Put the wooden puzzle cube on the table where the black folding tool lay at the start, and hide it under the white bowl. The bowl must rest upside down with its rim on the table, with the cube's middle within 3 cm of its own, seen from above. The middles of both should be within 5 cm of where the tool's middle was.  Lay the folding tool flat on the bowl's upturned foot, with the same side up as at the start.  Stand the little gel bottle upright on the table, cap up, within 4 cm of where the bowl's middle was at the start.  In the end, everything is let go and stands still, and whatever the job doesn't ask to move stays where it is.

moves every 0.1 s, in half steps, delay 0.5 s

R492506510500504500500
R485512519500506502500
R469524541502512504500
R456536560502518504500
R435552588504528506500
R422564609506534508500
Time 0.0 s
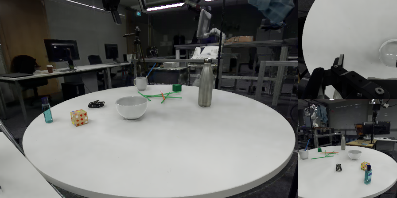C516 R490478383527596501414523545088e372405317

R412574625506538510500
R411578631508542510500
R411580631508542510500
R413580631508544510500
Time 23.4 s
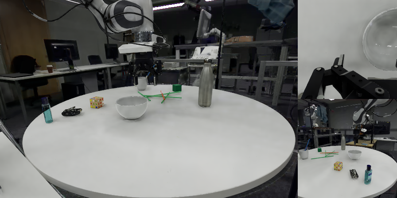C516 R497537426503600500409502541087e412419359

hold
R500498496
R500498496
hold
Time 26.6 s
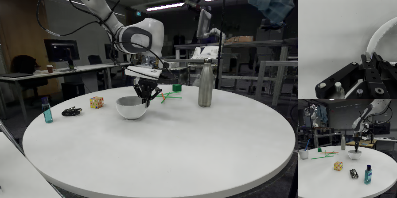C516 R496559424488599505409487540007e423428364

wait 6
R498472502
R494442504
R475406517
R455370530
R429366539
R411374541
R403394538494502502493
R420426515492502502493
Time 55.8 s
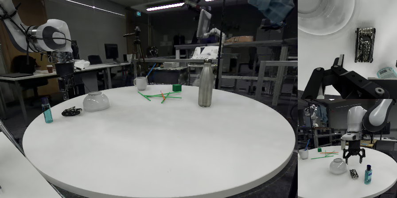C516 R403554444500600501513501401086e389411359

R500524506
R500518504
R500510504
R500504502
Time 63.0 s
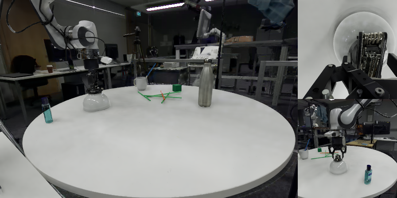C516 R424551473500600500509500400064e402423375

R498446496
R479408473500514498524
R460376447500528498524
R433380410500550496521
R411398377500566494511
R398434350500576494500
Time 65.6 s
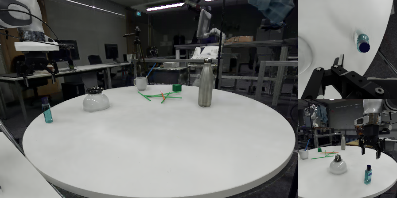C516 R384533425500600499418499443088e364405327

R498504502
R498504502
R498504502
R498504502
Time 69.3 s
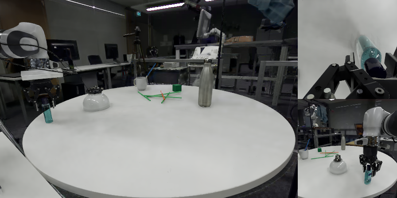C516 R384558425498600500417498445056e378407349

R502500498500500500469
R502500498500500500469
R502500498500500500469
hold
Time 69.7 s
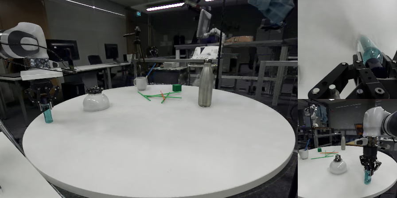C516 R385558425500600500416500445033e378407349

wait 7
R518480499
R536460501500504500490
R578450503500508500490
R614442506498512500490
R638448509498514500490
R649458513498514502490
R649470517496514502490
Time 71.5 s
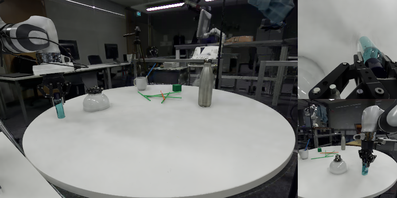C516 R402553425501600502412502452031e379406346

R655504528494512506490
R655506528494512506490
R655508528494512504490
R655510528494512504490
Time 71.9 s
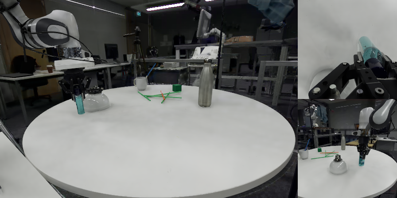C516 R425549426503600503408503460031e385407347

R655512528494512504490
R641516527494512506490
R627520525494510506490
R593530523494506504490
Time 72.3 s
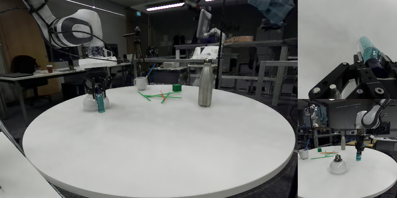C516 R448549428502600503405503468031e395410352

R565536522494502504490
R535536519494498504490
R517534515494496504490
R509524514494496504490
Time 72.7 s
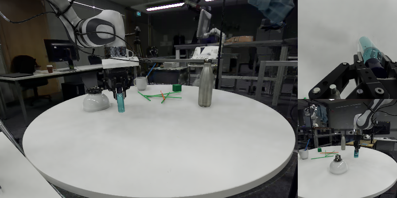C516 R470550429502600503403503476031e406415357

R506518512496496502490
R506510510
R506504510
R508500510
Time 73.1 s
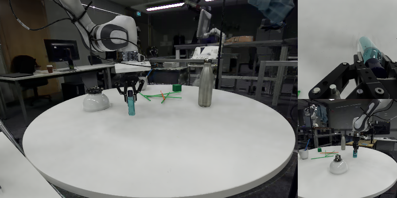C516 R479555431501600502402502480031e414420361

R508498510
R508498510
R506500510
R502500506
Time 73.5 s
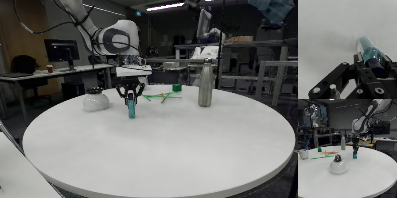C516 R479559431500600501402500479031e416422362

hold
R496500500
R496498498
R496498498
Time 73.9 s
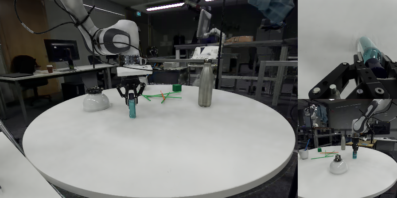C516 R480558432501600501402501479031e416422362

hold
hold
hold
R500498498500500500520
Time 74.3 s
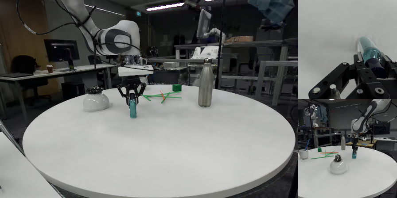C516 R481559432500600501403500478031e416423363

R500498498500500500520
R498498500500500500520
R498498500500500500513
hold
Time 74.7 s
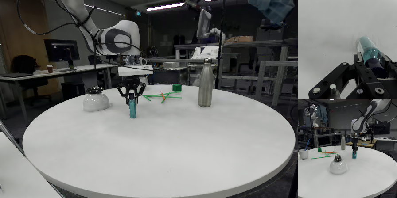C516 R480559432500600500403500478031e416423363

hold
hold
hold
hold
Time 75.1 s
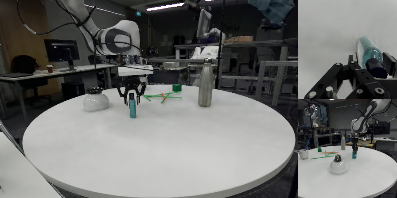C516 R480559432500600500403500478049e416423363

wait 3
R500474498
R500448498
R498404496
R496370496
R486350491502502500537
R477342485502502500537
R471364481504502502534
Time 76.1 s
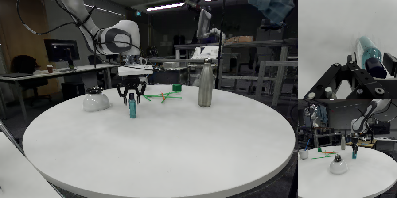C516 R480558432500600500403500477051e415422363

R467390483504502504524
R472438489504500504515
R476476495504500506506
R482504499504500506500
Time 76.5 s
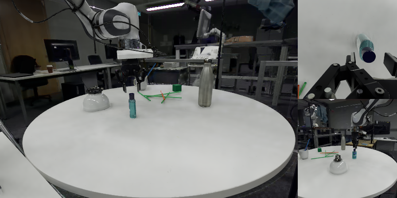C516 R481540431501600498403501477058e409416358

R486514503506500506500
R488514504506500506500
R490510508506500504500
R496508506506500502500
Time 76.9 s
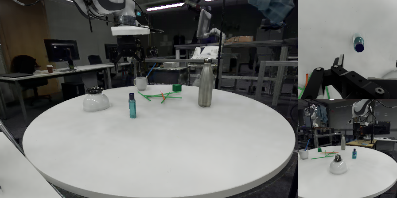C516 R479522428503600498402502478088e400411351

R500504506
R504502506
R506502504
R504500502
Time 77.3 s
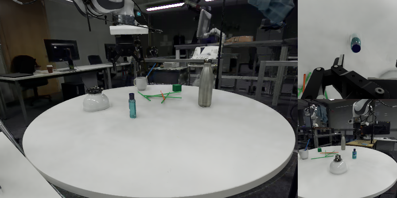C516 R477523428501600498403500478087e400410350

hold
hold
hold
hold
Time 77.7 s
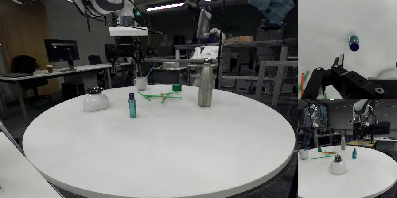C516 R476523428500600500403500478087e400410350

hold
hold
hold
hold
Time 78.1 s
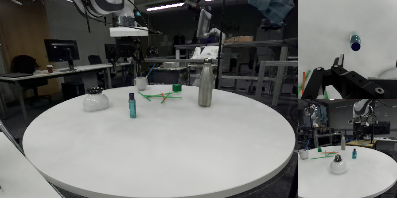C516 R477523429500600500403500478087e400410350

hold
hold
hold
hold
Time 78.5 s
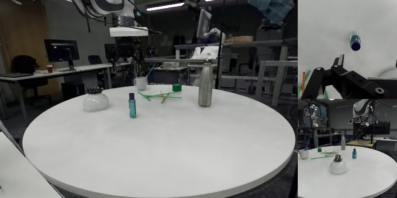C516 R477523429500600500403500478087e400410350

hold
hold
hold
hold
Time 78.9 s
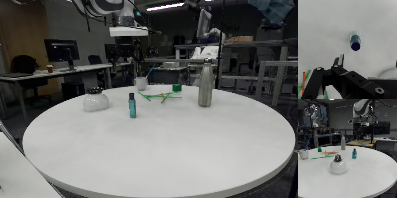C516 R477523429500600500403501478087e400410350

done
